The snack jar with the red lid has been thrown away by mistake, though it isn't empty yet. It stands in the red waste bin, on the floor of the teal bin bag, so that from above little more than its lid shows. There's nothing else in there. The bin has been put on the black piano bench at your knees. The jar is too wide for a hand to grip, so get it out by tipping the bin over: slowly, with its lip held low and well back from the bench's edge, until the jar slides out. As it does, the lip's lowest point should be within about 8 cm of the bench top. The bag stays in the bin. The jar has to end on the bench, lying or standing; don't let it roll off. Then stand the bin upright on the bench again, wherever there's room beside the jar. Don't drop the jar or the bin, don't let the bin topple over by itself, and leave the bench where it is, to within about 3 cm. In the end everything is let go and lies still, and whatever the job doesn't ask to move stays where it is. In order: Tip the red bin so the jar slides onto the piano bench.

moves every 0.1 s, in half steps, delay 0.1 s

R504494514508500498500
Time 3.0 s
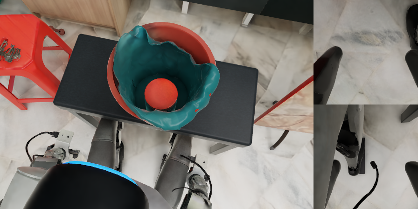C572 R537742258500593537596510475074e527655230 L411737278487594530595521476073e432648254

R509488527515498494500
R519460524523498494500
R528436511527496493500
R538394519537494492500
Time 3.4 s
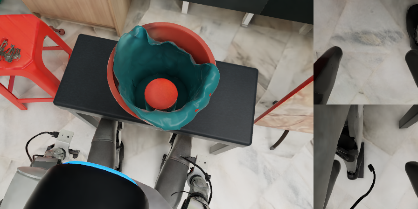C572 R538739257502591542597509476074e525655224 L411737278487594530595521476073e432648254

R548366539545494492500
R550352540548494493500
R547350537546496494500
R548350539544498493500
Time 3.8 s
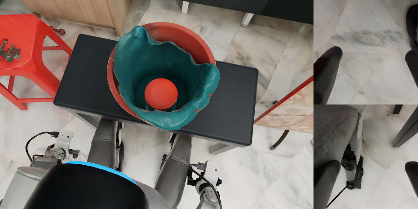C572 R544720259503579561598510483074e521652205 L411737278487594530595521476073e432648254

R543352538540498494500
R542352541535498493500
R538352540531498494500
R534354543529500494500
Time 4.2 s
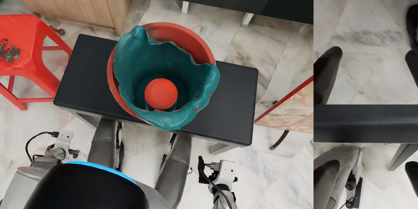C572 R550697265503565576599511487074e522648197 L411737278487594530595521476073e432648254

R531356546526500495500
R526360549522500496500
R524360552519500495500
R518364553515500496500
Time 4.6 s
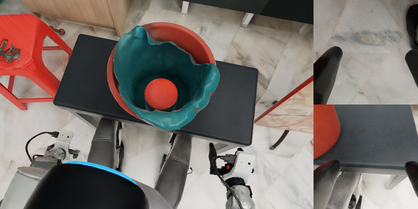C572 R555674273504554584599511489074e527647198 L411737278487594530595521476073e432648254

R516368554514500496500
R509374558510498497500
R506384561506496500500
R498396569502492499500
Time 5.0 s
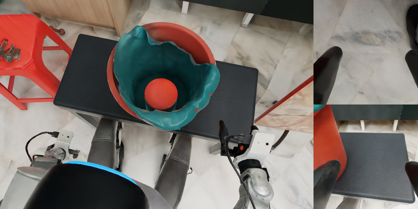C572 R557647287502544590599509493074e540647214 L411737278487594530595521476073e432648254

R491410573500490500500
R479430584496484501500e555438603
R461444595495474503500
R448460607495466503500
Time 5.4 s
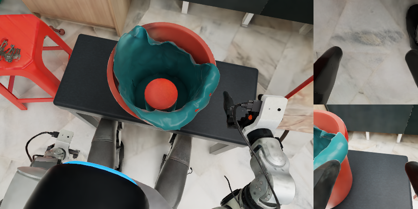C572 R555633300496542590600508501074e550641233 L411737278487594530595521476073e432648254

R443474613496464501500
R445492606498464499500
R451500596499468498500
R466504567501476498500
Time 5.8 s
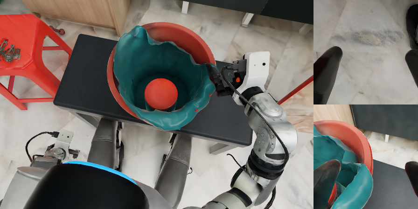C572 R542630321472546584596511526074e553630246 L411737278487594530595521476073e432648254

R479498547502486499500
R492490523504494499500
R499480513506498500500
R504476507508500500500
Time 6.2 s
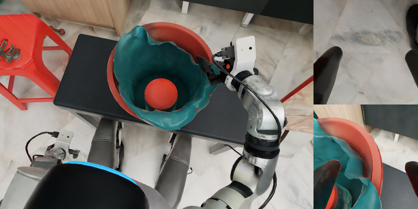C572 R539633326466548581594511532074e553627250 L411737278487594530595521476073e432648254

R506472507510500499500
R505472505510502499500
R505472505508502500500
R505474505508502500500
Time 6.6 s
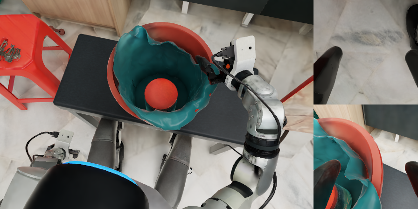C572 R540631326466546582594511532074e553627250 L411737278487594530595521476073e432648254

R502484501
R502492501
R502494501
hold
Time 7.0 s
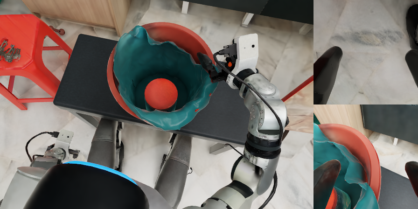C572 R540630326466544583594510533074e553626250 L411737278487594530595521476073e432648254

hold
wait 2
R497510505493500498500
R497518511486498495500
R493542519471498491500
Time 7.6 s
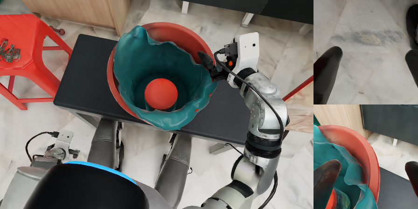C572 R540629327467545583594510532074e553625251 L411737278487594530595521476073e432648254

R490562523461496488500
R490576525457496487500
R492582523457498487500
R495578520464498489500
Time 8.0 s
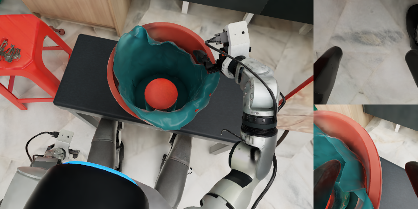C572 R538636332468561572594510533074e549619258 L411737278487594530595521476073e432648254

R498572515468500490500
R501562510477500490500
R500554508481500491500
R502538506488498493500
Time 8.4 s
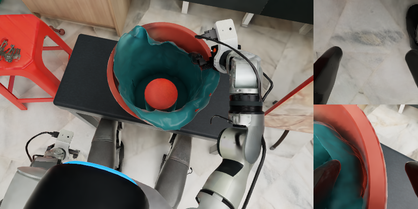C572 R537646335471574561594511532074e543614264 L411737278487594530595521476073e432648254

R501526504493498496500
R502516499497500497460
R498508501497498497460
R496504499499498498460
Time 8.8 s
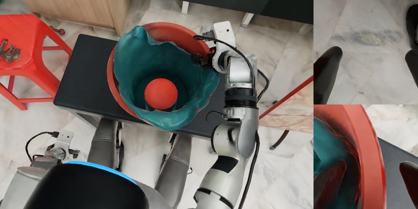C572 R537650336472576558594510532041e541613266 L411737278487594530595521476073e432648254

R499506498498498499460
R498502499499498498471
R499504498497500497476
R498504499499500498476
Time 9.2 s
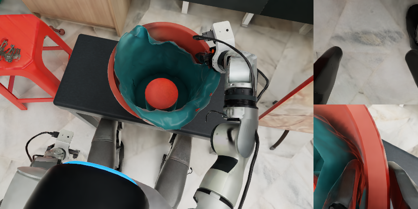C572 R537650336472576558594511532025e540613266 L411737278487594530595521476073e432648254

R498504499498500499476
hold
R499504498
hold
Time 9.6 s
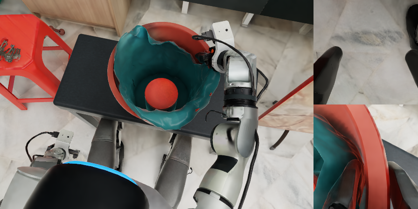C572 R537650336472577558594510532025e540613267 L411737278487594530595521476073e432648254

hold
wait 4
R500492500499498498490
R498480501501498498490
R495450503502494493490
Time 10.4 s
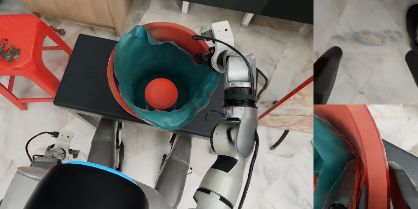C572 R537650335473577557594509532025e540612267 L411737278487594530595521476073e432648254

R492420508506492490490
R490400515512488484490
R489396520515488479490
R489404522518488473490
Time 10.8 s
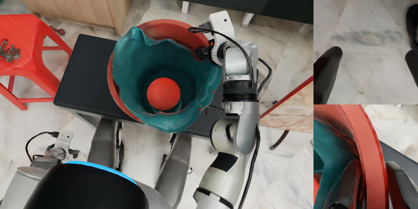C572 R536641336476579557593502536024e539607268 L411737278487594530595521476073e432648254

R487410522518488473490
R489422520519488472490
R485424521519486472490
R485428523523486471490
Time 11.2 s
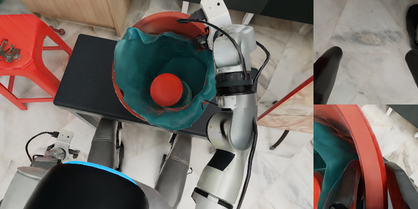C572 R534630339487578561589482542024e535601269 L411737278487594530595521476073e432648254

R486430524523488469490
R484436525525488470490
R488440526525490469490
R488442526527490468490
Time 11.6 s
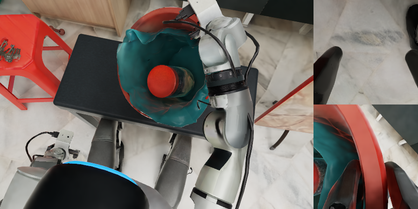C572 R531625342496575566582464545024e534600270 L411737278487594530595521476073e432648254

R490448523527492468490
R488450526529490469490
R488456526529490469490
R490460525529492468490
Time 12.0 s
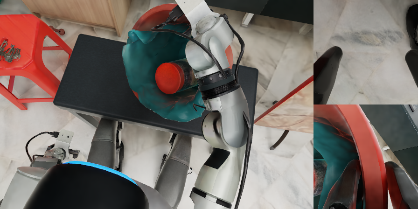C572 R530623344504569572574449545024e533601270 L411737278487594530595521476073e432648254

R490458525531492467490
R492458525531492467490
R492460525531494469490
R494460522528494474490
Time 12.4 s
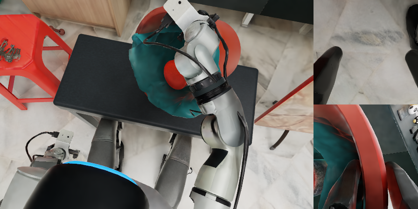C572 R528625347513561579561433542024e533605270 L411737278487594530595521476073e432648254

R497458519526496481490
R502454516522498488490
R504450514518498491490
R504450514517498493490
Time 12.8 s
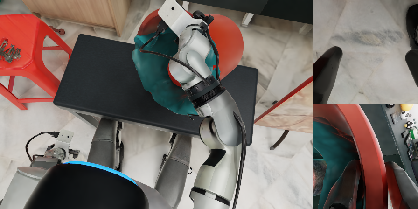C572 R527626348515557581556428541024e533607270 L411737278487594530595521476073e432648254

R502450514517498495490
R503450512517500495490
R505454511515500496490
R504464507512500497490
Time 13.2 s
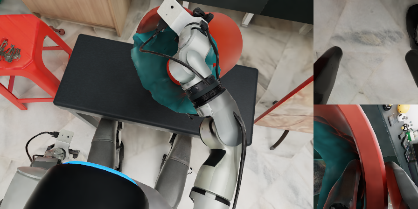C572 R527623349515554583554425538024e533607270 L411737278487594530595521476073e432648254

R501480504506500498490
R500494500
hold
hold
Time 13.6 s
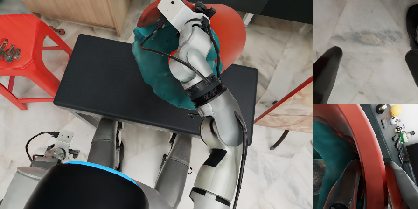C572 R528620349516550585554423535024e533606270 L411737278487594530595521476073e432648254

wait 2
R499502502503500497490
R497504503504498493490
R494512508510498485490
R492522510514496476490
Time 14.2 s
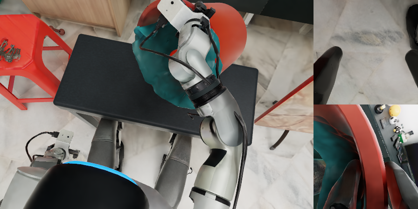C572 R527619350517547586551421533024e533607270 L411737278487594530595521476073e432648254

R493532512517496471490
R495532512518496468490
R493530512522496467490
R490530511524496467490
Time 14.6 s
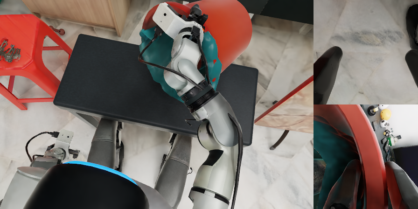C572 R527624352522538590539412528024e533612270 L411737278487594530595521476073e432648254

R490532509524496467490
R489536507524496467490
R488532503522498467490
R485530498520498468490
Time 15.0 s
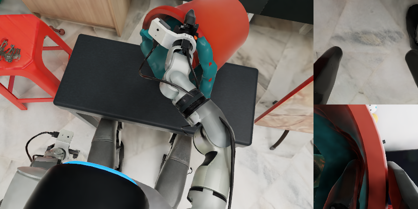C572 R524632353524521595521403516024e531620269 L411737278487594530595521476073e432648254

R481518491521500470490
R485506483523504469490
R480502478521504472490
R473506476518502474490
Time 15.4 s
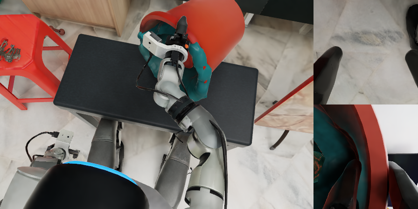C572 R520634351526507596506400506024e528624268 L411737278487594530595521476073e432648254

R468510473515502477490
R470514473511502480490
R474516472508502483490
R476518473507502486490
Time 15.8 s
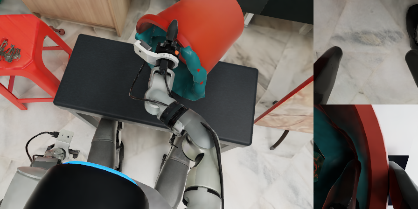C572 R514633348525496597496400497025e525627268 L411737278487594530595521476073e432648254

R479518475507504486490
R482518478505504486490
R484520479503502489490
R487520481501502489490
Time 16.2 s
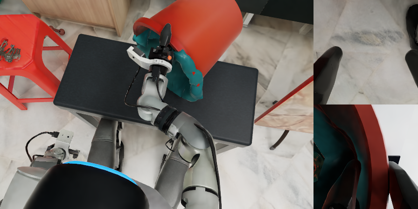C572 R511633346525491596492401493025e524629267 L411737278487594530595521476073e432648254

R486520479501502489490
R487520481501504489490
R487520481502504491490
R489520480502504491490
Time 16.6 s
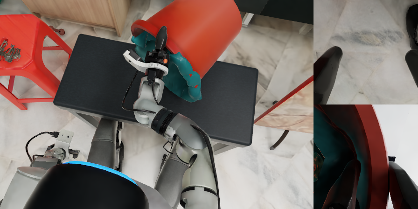C572 R508633344525487596487401490025e522630267 L411737278487594530595521476073e432648254

R487520481501502489490
R485522481501502489490
R486522479501502489490
R487522481502502491490
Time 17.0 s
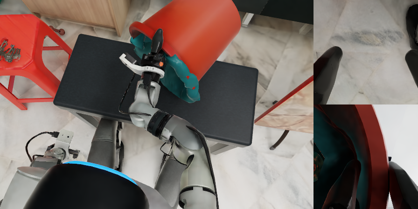C572 R506633342524484596484402488025e520631267 L411737278487594530595521476073e432648254

R484522479502502491490
R486522479501502489490
R484522479501502489490
R484522479501502489490
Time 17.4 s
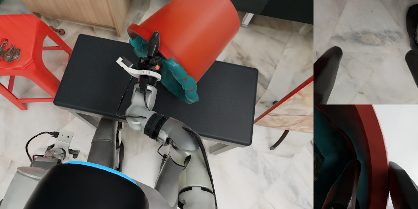C572 R503633340524480595480403485025e518632266 L411737278487594530595521476073e432648254

R484522479502502491490
R484524479502502491490
R484522479499502490490
R484520479499502490490
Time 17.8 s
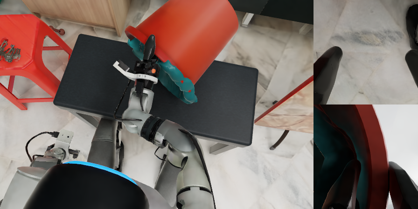C572 R501634338523477594477404482025e516633265 L411737278487594530595521476073e432648254

R484520479499502490490
R484518479502502491490
R487518483502502491490
R491516484500504494490
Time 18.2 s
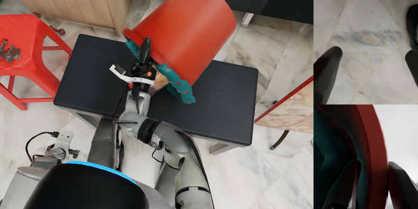C572 R499634337522475594474405481025e515634265 L411737278487594530595521476073e432648254

R494516487498504494490
R499516488498504494490
R499516490e495516489
R499516490
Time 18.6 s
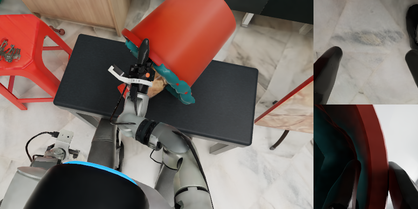C572 R498634336522473594472406480025e514634264 L411737278487594530595521476073e432648254

R499516490
R500512494
R501512496
R501512496
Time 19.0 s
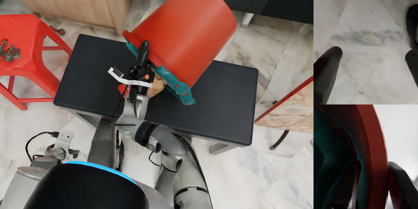C572 R497634335522473594471407480025e513635264 L411737278487594530595521476073e432648254

R501510498
R504510499
R502508499
R502508499
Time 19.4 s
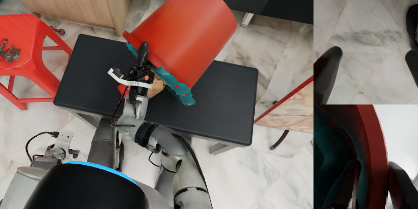C572 R497635335522472593470407479025e513636263 L411737278487594530595521476073e432648254

R502508501
R502508501
R502508501
R502508501
R502508501
R502506501
R502506499
R502506499
R502506499
R500504500
R500504500
R500504500
R500504500
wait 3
R504500501503498503490
R507496504505498505490
R517486510503498505490
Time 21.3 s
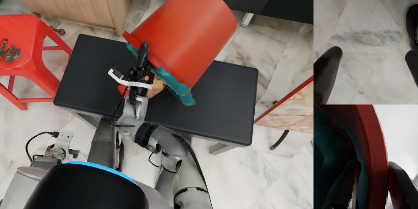C572 R497635335522472593471407479025e514636263 L411737278487594530595521476073e432648254

R529476517
R545466521501500502490
R552458525503502503490
R571448525502506506490
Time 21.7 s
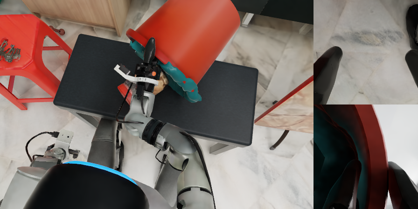C572 R503634338522476595474405482024e519634264 L411737278487594530595521476073e432648254

R579436524501506510490
R591422517500510515490
R589408509501512518490
R585394502504512524490
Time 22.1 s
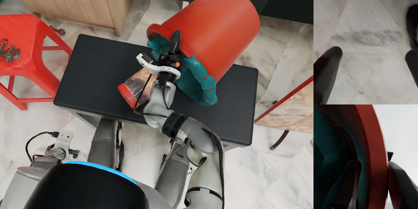C572 R520633342531490595481402496025e530629265 L411737278487594530595521476073e432648254

R587386500505516526490
R583394494501518529490
R579400493502518531490
R570408490502518531490e526452497
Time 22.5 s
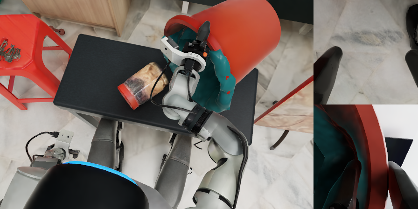C572 R539624340544510590501401510025e540620265 L411737278487594530595521476073e432648254

R564412491504518532490
R558414491506518529490
R560410490510520528490
R557424487506522531490
